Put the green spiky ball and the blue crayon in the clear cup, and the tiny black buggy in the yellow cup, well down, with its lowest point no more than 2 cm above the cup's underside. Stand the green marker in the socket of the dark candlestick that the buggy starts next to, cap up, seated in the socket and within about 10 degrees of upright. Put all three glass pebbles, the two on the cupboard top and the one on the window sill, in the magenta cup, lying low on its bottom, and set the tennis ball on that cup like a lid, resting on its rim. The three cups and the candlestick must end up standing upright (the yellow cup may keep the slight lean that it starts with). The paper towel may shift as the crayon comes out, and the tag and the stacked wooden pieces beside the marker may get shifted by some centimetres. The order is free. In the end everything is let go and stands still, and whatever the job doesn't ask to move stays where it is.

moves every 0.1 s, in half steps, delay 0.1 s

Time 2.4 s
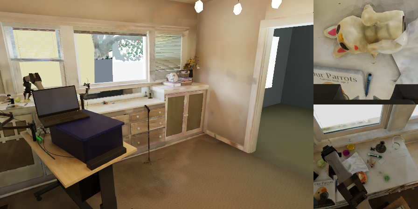C516 R105637800486596475585525546025

R506502499
R506502499
R503502499
R502498501
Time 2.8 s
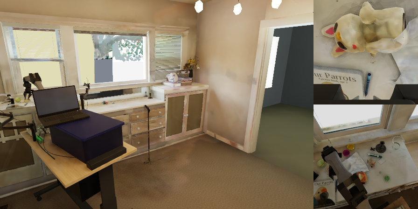C516 R106638799487596474586524545025

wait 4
R499506506500506500500
R498514511500510500500
R498532515500516500500
R498544515500518500500
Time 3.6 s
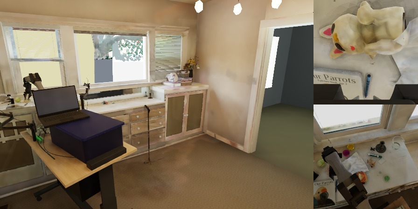C516 R106639799486596474586524544025

R503546511499516497500
R504540509499512497500
R502532508500508500500
R503528507
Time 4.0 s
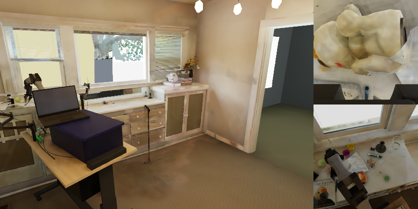C516 R105646800485596475589524539025

R504520505
R504516505
R506514509
R506514509503502495500
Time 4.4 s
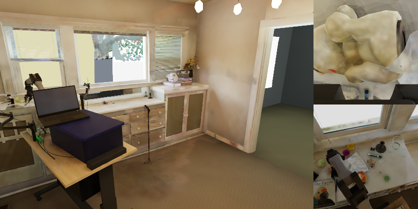C516 R105647800483595473589527537025

R505514510506502494500
R505514510506502494500
R505514510506502494500
R505514510505502496500
R505504510505502496495
R505494510505502496495
R505496510506502494500
R503496511505502496500
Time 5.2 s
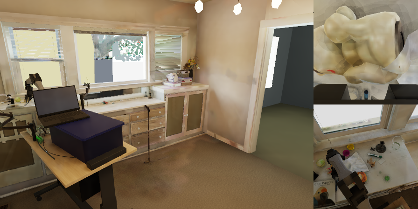C516 R106648800483595474589526537018

R500504512506502499500
R497512512
R500516512
R502522508
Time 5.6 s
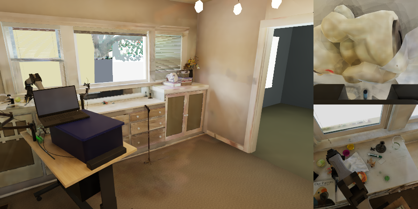C516 R106648800483595474589526537020

R505518508
R505514508
R505512508
R505512508
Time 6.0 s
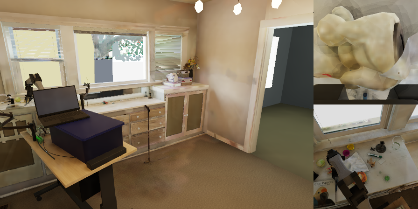C516 R106649800483595474589526537020

R505512508
R505512508
R505512508
R505512508
R505510508503502495480
R505506508503500495480
R502506508502500497494
R502506508502500497495
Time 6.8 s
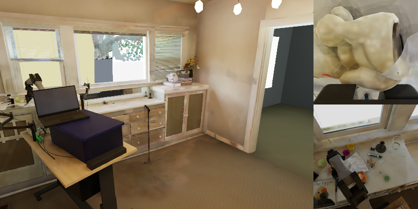C516 R106649800483595474589526537005

R501506510504500498495
R501506510504500498495
R502506508
R502506508
R502506508
R500506507
R499504506
R500504504
R500504504
R501504503
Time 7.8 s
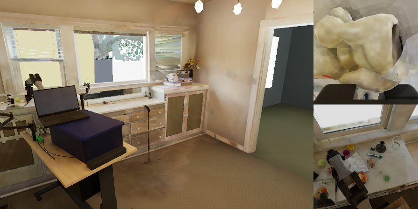C516 R106649800484595474589525537005

R501504503
R501504503
R501504503
R501504503
R501504503
R502504501
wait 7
R502490501
R502476501
R501442503
R498408499
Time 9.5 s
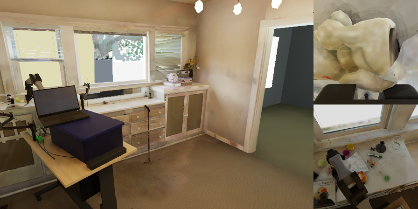C516 R106649801486596476590522538005

R503378511502502508495
R512364526508506514495
R545376556517510515495
R573384587526514519495
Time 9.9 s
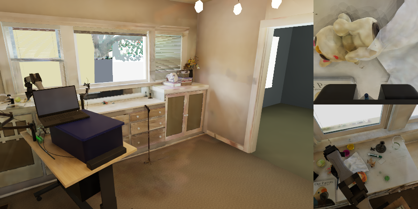C516 R109638804491597479591517537005

R595384606535514519495
R607390604536514518495
R607402597537510513495
R607412590533508511495
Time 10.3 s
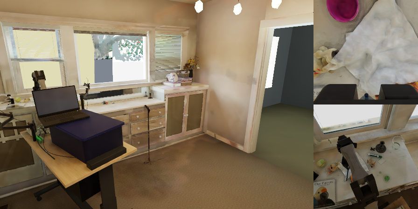C516 R125627824486599498595514529005

R606416587534506509495
R606416587534506509495
R608414588535504508495
R605412589538504507495
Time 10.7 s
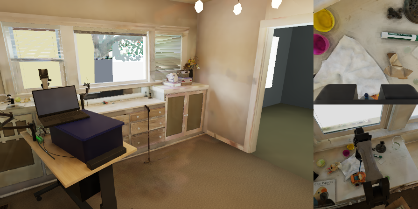C516 R143621843487598517597509523005

R600406593540502508495
R596396595544502509495
R594394598544502509495
R596400595543500506495
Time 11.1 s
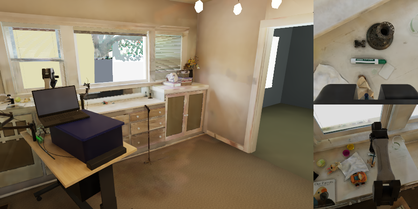C516 R162615862490593536599504516005

R595408597542500505495
R594426596537498502495
R585450590531498500495
R580470587525496501495
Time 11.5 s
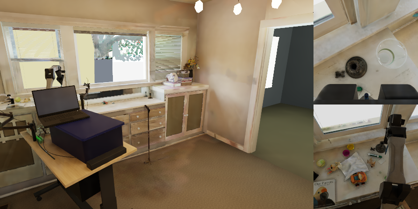C516 R180603881495581558600499510005

R561488568518494502495
R546496555514490504495
R520496532509488505495
R503490518505486508495
